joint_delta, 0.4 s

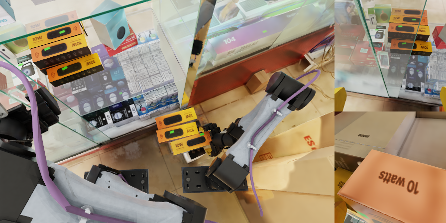R joints -39 158 39 18 -30 27, 179 -197 251, 20 49 -85, -90 -26 -36, 91. L joints 68 39 65 -65 32 25, 146 290 797, 73 41 -54, 48 -88 -2, 93. Camera -1 -1 1137, 35 -2 -94, -4 -100 1

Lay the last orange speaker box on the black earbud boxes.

R506421446467526490501
